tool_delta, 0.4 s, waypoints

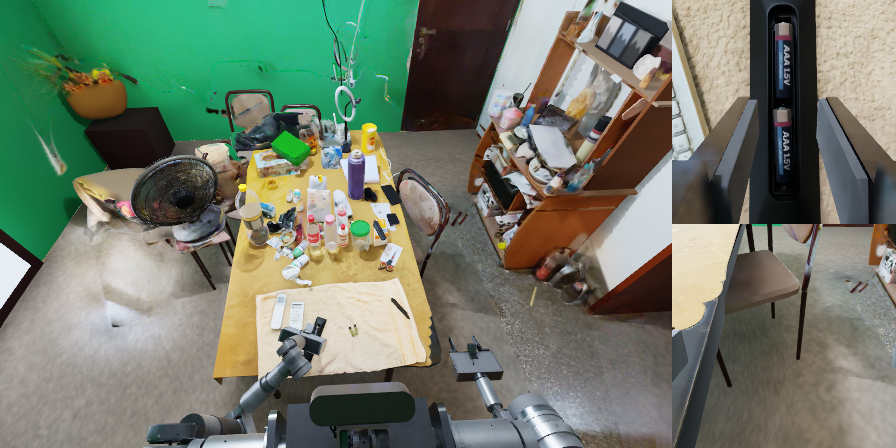R 451 1194 451, -2 38 92, 100 -1 3, 80. L -117 1192 468, 16 88 46, 94 0 -34, 22. Camera 1266, -2 75 66, 100 2 0

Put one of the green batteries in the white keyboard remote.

R498500500500500500500 L578529471499499499494
